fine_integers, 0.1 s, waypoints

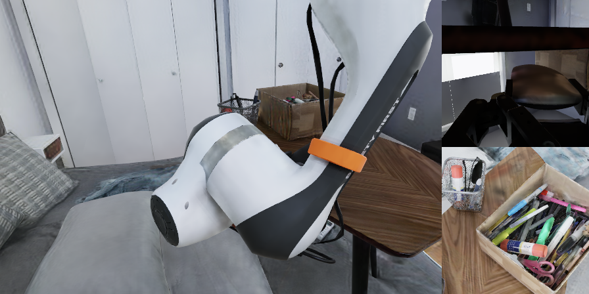R 460 175 45, 45 -88 -16, 89 45 0, 64. Camera 32 484 313, 87 -27 -41, -31 -95 -5
46043,17523,4499,9452,15303,-8012,6368

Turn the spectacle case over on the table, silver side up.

45439,17093,7254,5351,18228,-11696,2374
